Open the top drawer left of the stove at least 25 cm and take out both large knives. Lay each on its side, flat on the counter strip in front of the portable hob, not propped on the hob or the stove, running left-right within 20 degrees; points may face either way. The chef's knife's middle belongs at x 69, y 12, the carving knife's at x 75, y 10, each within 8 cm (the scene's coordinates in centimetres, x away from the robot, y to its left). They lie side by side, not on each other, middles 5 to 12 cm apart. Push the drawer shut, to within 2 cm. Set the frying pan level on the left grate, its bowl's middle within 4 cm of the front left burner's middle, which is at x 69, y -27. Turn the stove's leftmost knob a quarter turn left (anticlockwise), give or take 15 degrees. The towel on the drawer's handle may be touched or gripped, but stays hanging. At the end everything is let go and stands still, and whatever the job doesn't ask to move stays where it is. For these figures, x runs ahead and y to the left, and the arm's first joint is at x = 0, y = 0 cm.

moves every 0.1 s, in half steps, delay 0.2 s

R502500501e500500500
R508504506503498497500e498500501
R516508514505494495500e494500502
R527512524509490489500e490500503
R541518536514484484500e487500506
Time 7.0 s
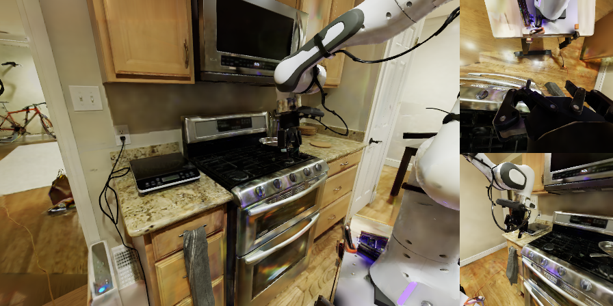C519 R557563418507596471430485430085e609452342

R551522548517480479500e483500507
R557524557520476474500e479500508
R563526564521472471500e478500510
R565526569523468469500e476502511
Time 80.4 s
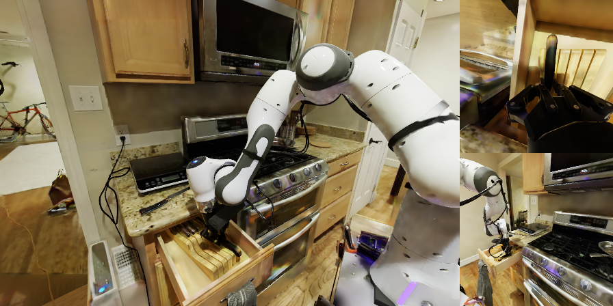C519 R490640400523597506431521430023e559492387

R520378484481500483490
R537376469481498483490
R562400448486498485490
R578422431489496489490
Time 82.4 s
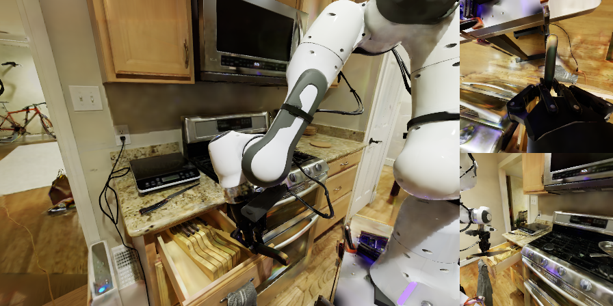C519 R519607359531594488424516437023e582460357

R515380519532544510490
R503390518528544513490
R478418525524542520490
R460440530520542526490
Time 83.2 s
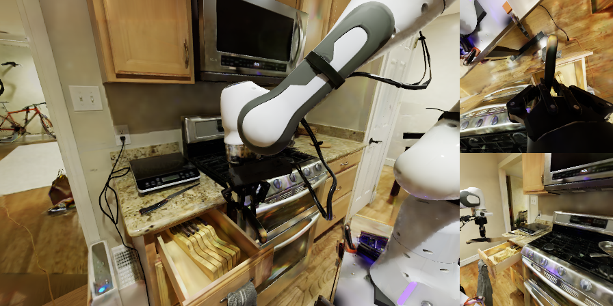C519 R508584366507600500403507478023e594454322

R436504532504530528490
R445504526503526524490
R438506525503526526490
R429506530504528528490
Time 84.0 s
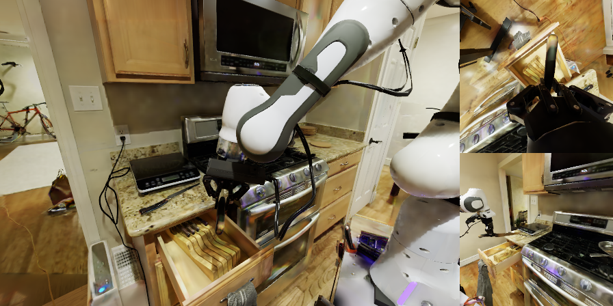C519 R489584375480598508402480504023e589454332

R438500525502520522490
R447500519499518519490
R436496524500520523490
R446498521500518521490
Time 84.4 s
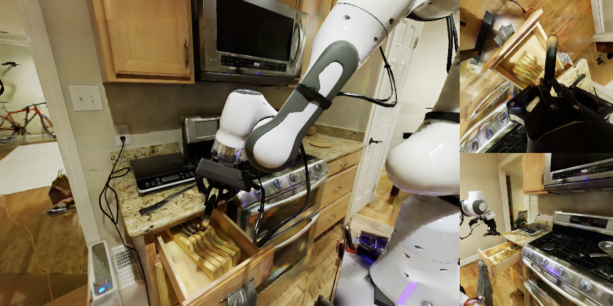C519 R481584379471595514405470511023e587455342

R457500518498514515490
R448498523501518518490
R453494519502516516490
R435490528506522523490
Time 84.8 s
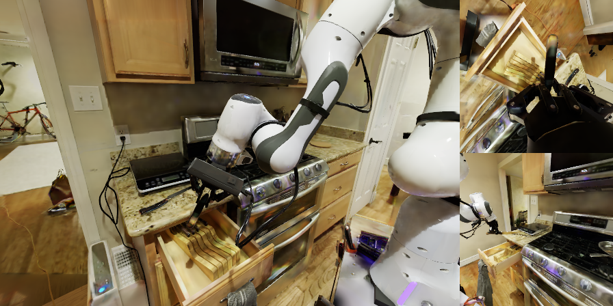C519 R475585382464592517410461519023e585457354

R443490526505518519490
R429488536507524525490
R417488544507528531490
R426488539504524522490
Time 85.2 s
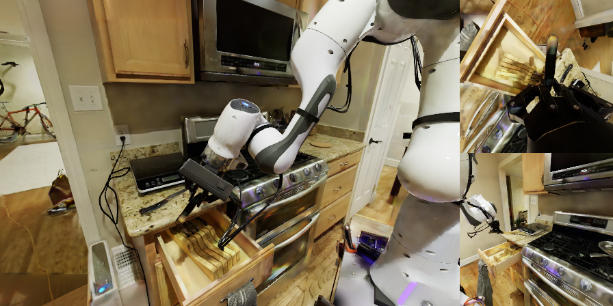C519 R468585384458588522416453525023e581460358

R443490528505516519490
R435486528500518516490e422516405
R452482522505516519490e398526319
R464480518506516521490e399534298
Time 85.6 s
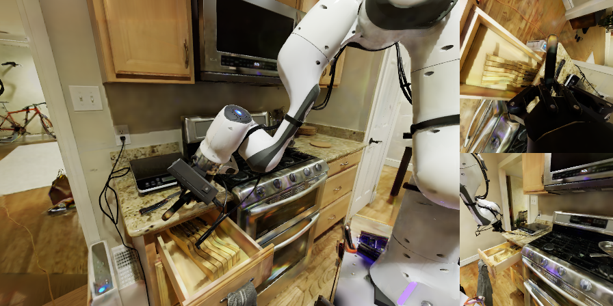C519 R460586389453584528422445532023e574463359

R438474530508524531490e376564262
R432460533511524532490e387566272
R410456552517528539490e376594269
R386448569523530546490e374618275
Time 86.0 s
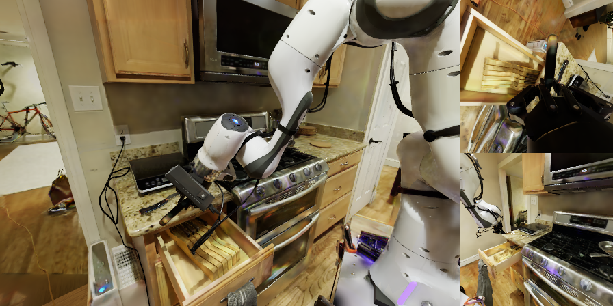C519 R459593388454584527425446538023e563467347

R378438571525528547490e390618302
R378458571526520543490e398624350
R394492560525510530490
R431532550516502514490
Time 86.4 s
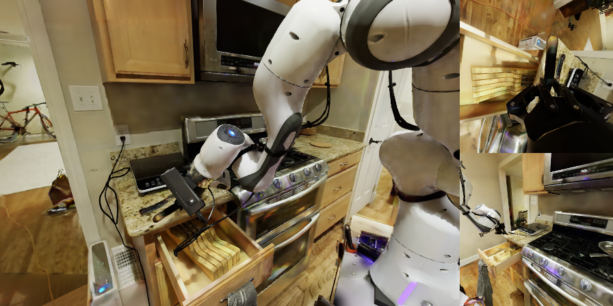C519 R451593394448577536438437546023e551475331

R462550556510500506490
R474544555507500504490
R475534546
R476526534e480520541
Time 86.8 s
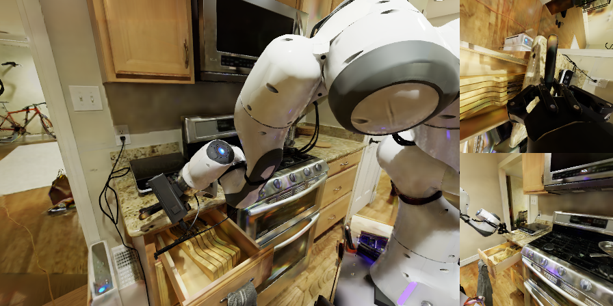C519 R441597398443570543444428541023e541489319

R478522525e487506543
R484514519
R492510515
R496506516
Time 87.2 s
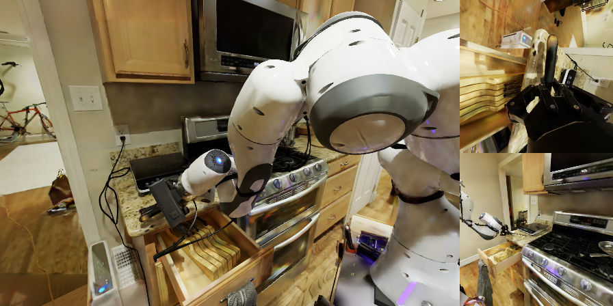C519 R439602402442568544445427541023e537495322

R498506515
R498510515
R498510515e497498526
R497506513e499496525
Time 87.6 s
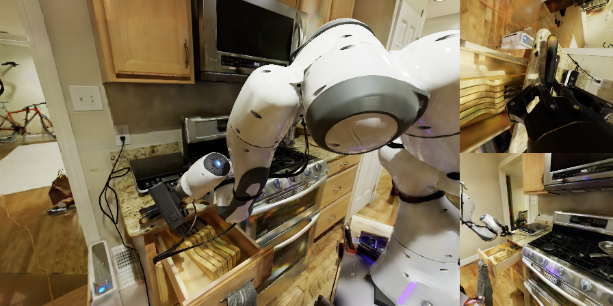C519 R438604403442568544445427541023e536496323

R497500513
R499494513
R499490513
R499490513
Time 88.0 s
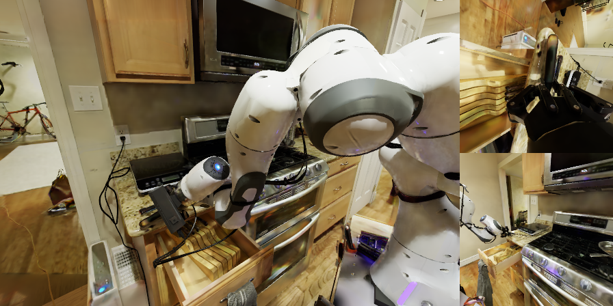C519 R438606403442568544445427541023e535497324

R501492510
R501492504
R502492499
R503492495
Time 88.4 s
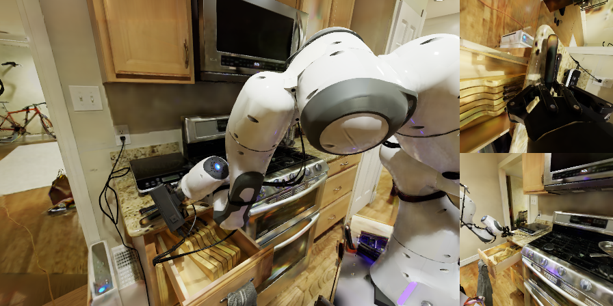C519 R437606405441568544446426541023e535497326

R505496495
R507502496
R510506499
R511506501
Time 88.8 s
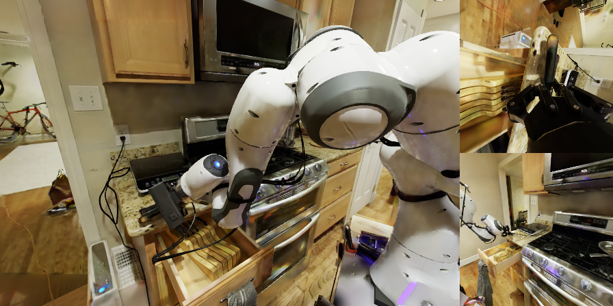C519 R437605404440567544446426540023e535496327

R508504500
R504502501
hold
hold
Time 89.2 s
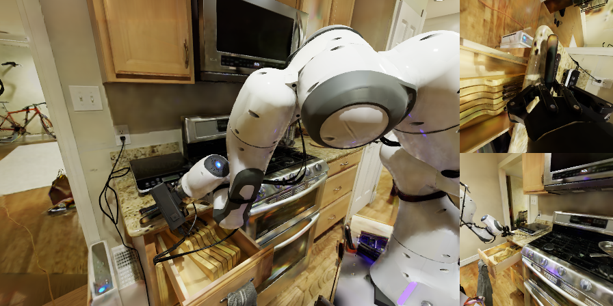C519 R438605404441568544446427541023e536496327

hold
R499496498499500498515
R500496500499500498515
R520472484499500498515
R541452470499500498508
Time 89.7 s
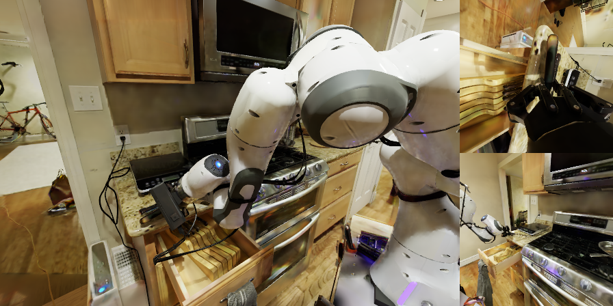C519 R438605404441568544446427541030e536495326

R561450450502492491500
R576452438503486487500
R576468438502484483500
R579484435502476477493
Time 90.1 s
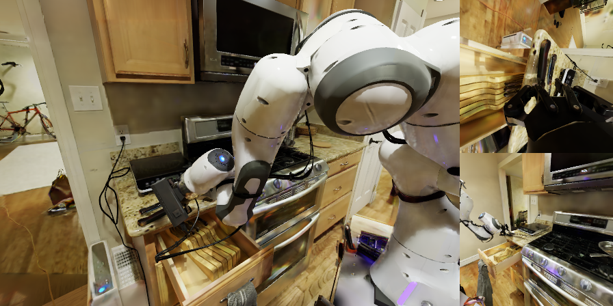C519 R441599401441568543444427539038e540490324

R579496435505470472493
R565500451506472476495
R565500451506470476500
R566500447507468473500
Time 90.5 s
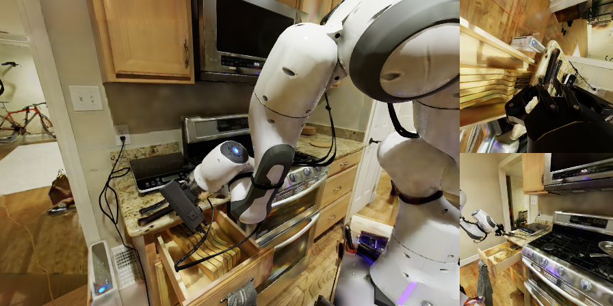C519 R451597390443573537433432531031e547480322

R557500457506474476500
R560498452506472476492
R563496449507470473492
R555496460506474478494
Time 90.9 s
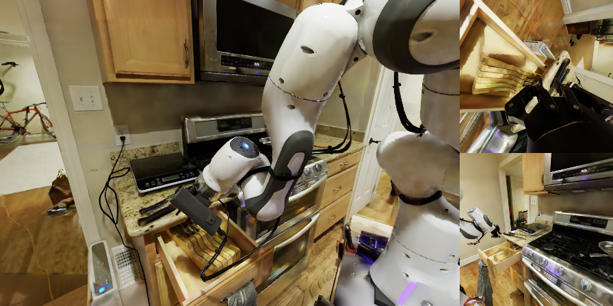C519 R459599382447579531422441518031e553474323

R559494457508472475500
R564496453508470475500
R554494464506474478500
R558494461506472478492
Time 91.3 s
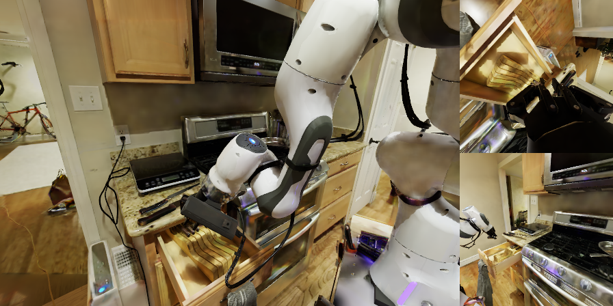C519 R467600373453585525413450504024e560468326

R561494458508470475492
R551494465507474479494
R553496458506474478500
R558496455508470475500
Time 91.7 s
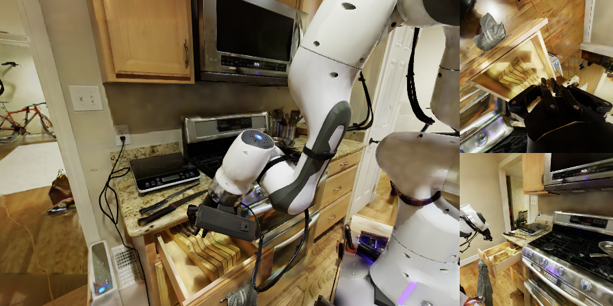C519 R477601363461590520408463487015e569462330

R549496468507476479500
R553496467506474478493e551478525
R557496468508472477493e550480524
R549498476507478479494
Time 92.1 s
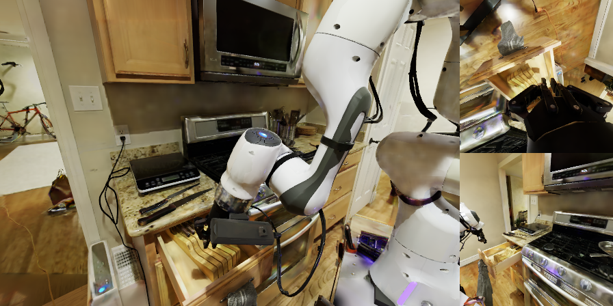C519 R484601355468593517408473473015e575459333

R553500465506478478495
R555502460506476476495
R545502469507480479495
R541520468505480480500
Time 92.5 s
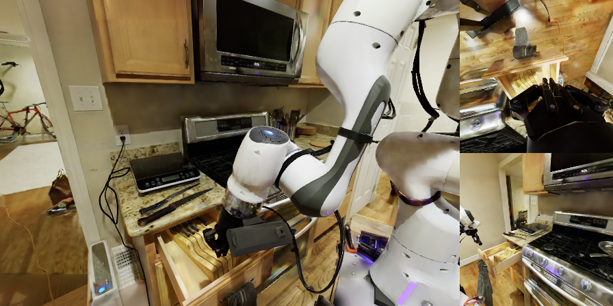C519 R493602347477596516411486456003e582456336

R540538472505482480500
R535548478505484482500
R522570490506492486490
R507588504508498492497
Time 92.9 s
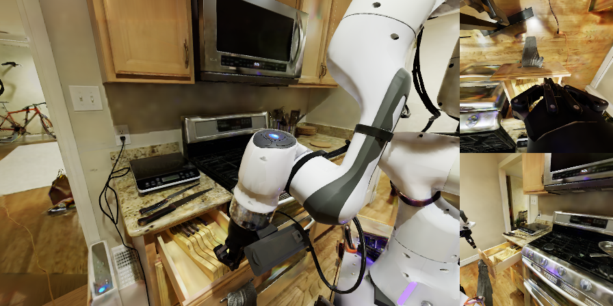C519 R500604340484598514417494445003e584455336

R494594514507502496498
R482608524506504498500
R474614532506506500500
R467602538505506503500
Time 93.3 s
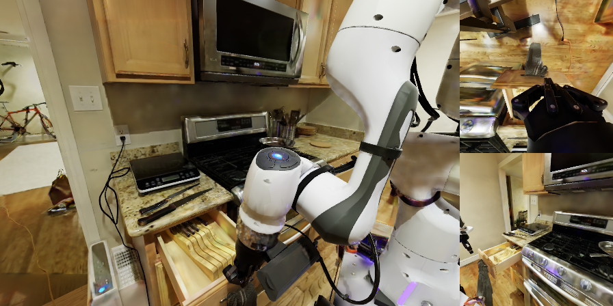C519 R505614335489598514420499440000e576459329

R451582557505506503500
R439562573505506503500
R426542591505506505500
R418528601505506505500
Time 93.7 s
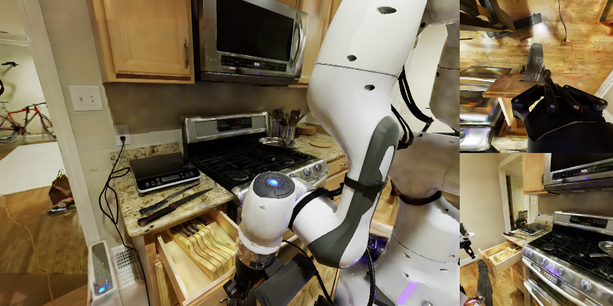C519 R504624338490598515420501440000e566464325

R417522604506506507500
R419522603508506506500
R428524594508506506500
R421526605510506508500
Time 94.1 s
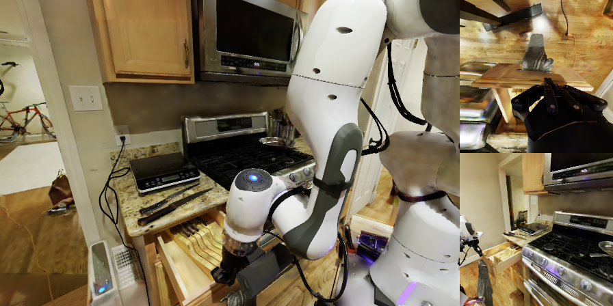C519 R496626348488598516420500440000e560468329

R420528609512506507500
R425528604512504507500
R423528606512504507500
R424528608512504507500
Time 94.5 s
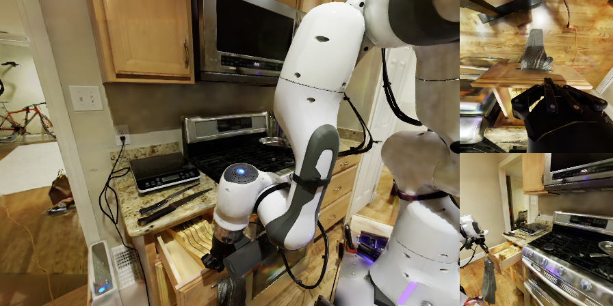C519 R487625360485597519419499441000e556470332

R429528605512504505500
R428530607512502505500
R428530609512502505500
R433532603512502505500
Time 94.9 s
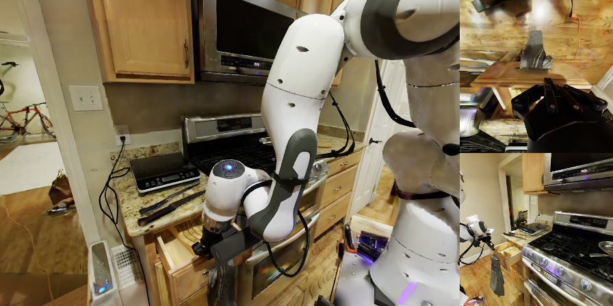C519 R479625371483596523419499442000e552474335

R433532603512502505500
R433532603512502505500
R442534591510502506500
R445534588509502504500
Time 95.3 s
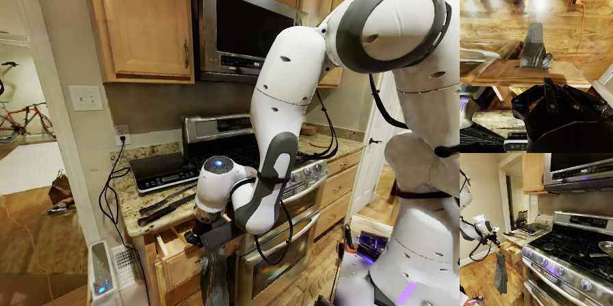C519 R471625382480594527419499442000e548478339

R451536580509502504500
R455536570509502504500
R465536560509500502500
R471536552507500502500
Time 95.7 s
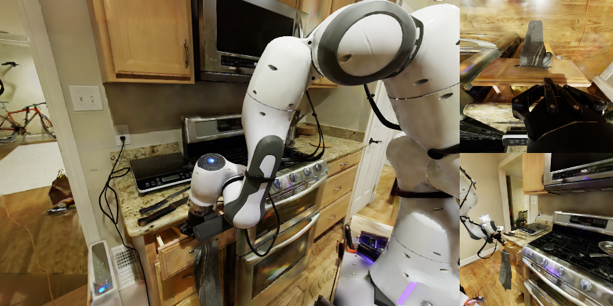C519 R464624392478593530418499442000e545481342

R476534548506500500500
R478534548506500500500
R481532545506502500500
R483534542
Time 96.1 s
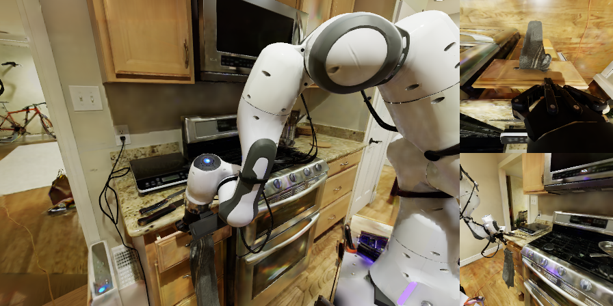C519 R461625395477592531418499442000e543483343

R484534540506502500500
R484534542
R488534539
R493534535
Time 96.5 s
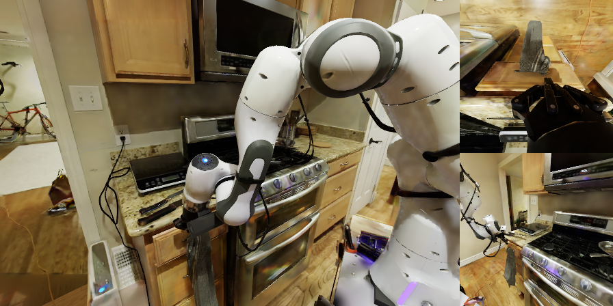C519 R459625398476592532418499442000e542485344

R496534530
R499534525
R498532523
R498532523
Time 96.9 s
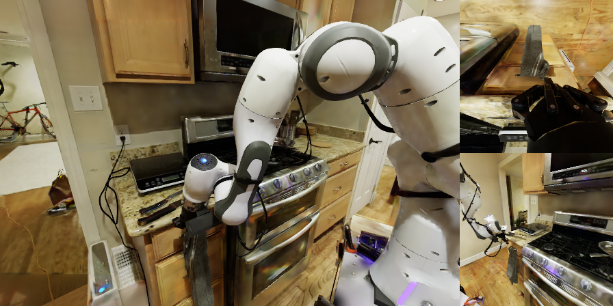C519 R458625399476591533418499442000e542486344

R500530523
R498524517
R498514509
R496504501
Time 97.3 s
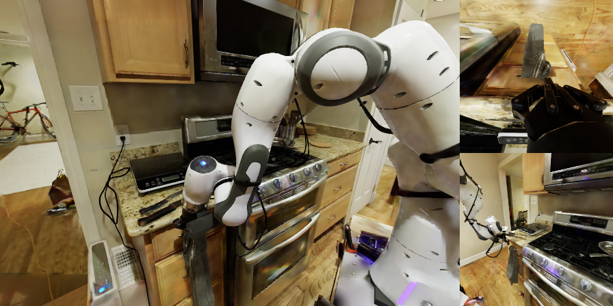C519 R458629402477591534418501442000e540488345

R498496499
R499492498
R501492498
R503494497
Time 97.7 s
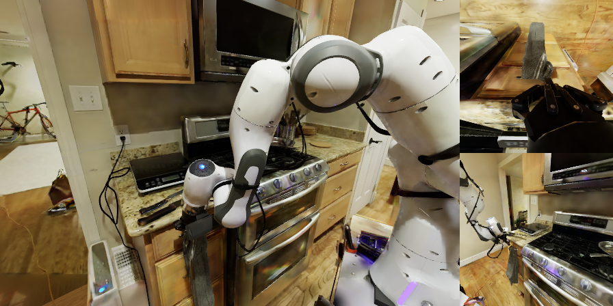C519 R458630402477591534418501443000e539490345

R503494497
R505496496
R505496495
R505496495
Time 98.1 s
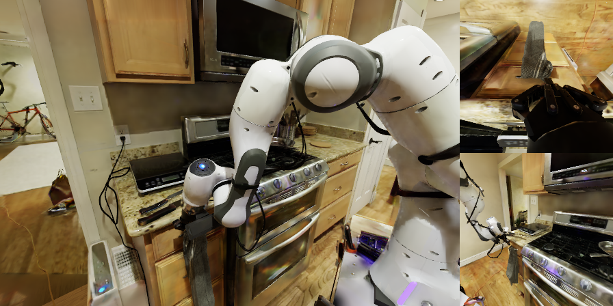C519 R457629403476591535418501443000e539490345

R505496496
R507496496
R508496498
R506496498
R504496499
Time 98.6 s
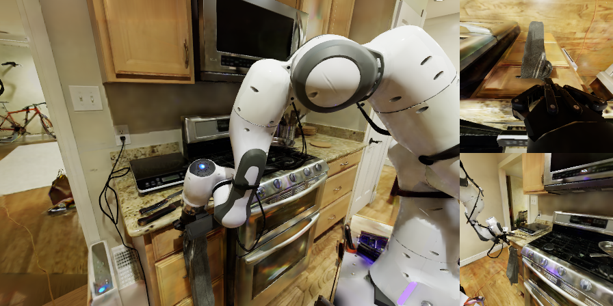C519 R457629402477591535418501443000e539490345

hold
hold
hold
hold
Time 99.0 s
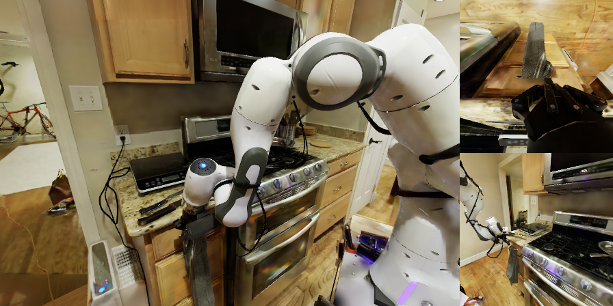C519 R458629402477591534418501443000e539489345

hold
R515490479
R534478457
R542472449
R557440445495500497514
R567410448490500494505
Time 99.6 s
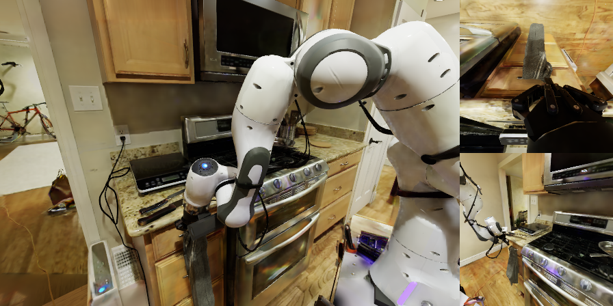C519 R461627399477591535418501443000e542486343

R563376474485500492516
R562350499482500486507
R554334514477498484522
R551328525474498482512
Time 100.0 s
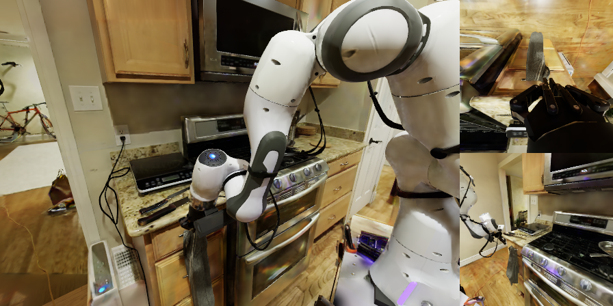C519 R467618393478592531418500443013e549477341

R548332524474496482521
R546342516474496482513
R532394502480496487511
R512440492485496492500
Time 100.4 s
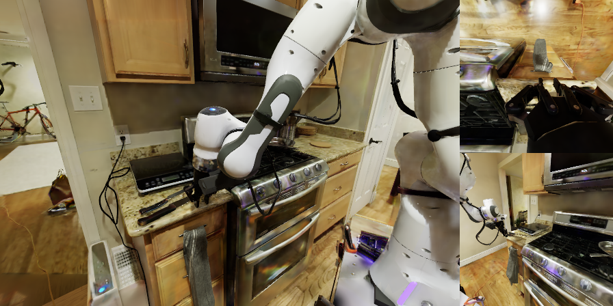C519 R473594398486597522418501443034e568463349

R499482488491498496500
R493506489491498496500
R492512492493500498500
R493510496493500498500
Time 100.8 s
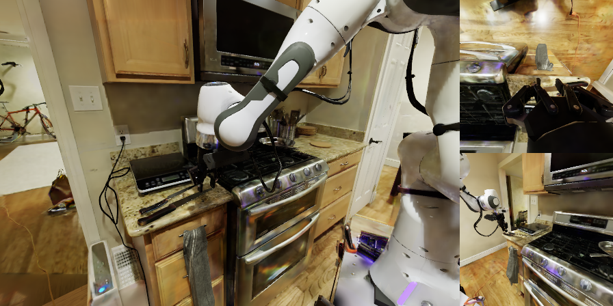C519 R477582399489598517418501442041e578458347

R492508500
R490504503
R489500505
R490498503
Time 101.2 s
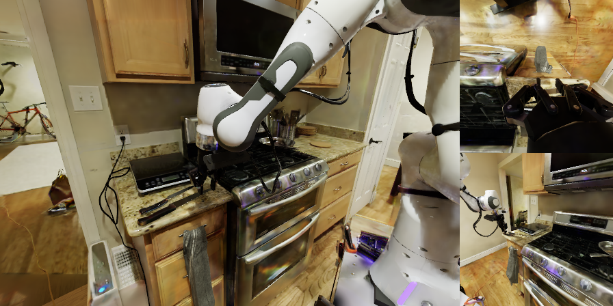C519 R477584397490598514418500442041e577459348

R494498502
hold
hold
hold
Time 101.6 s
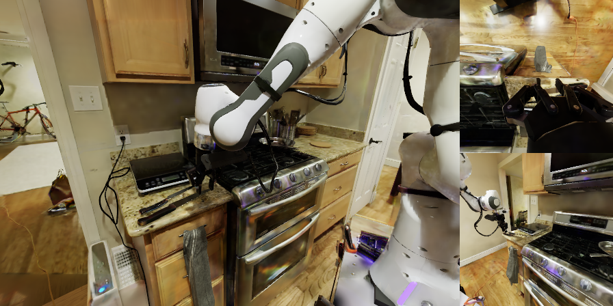C519 R476584398490598514418500442041e576459348

hold
R501498510501504502500e501500502
R495496541500516506500e494504510
R488494591500536515500e484512525
R481492650501560525500e474520542
R482492714501582533500e464532564
R495492769503600541500e459544584
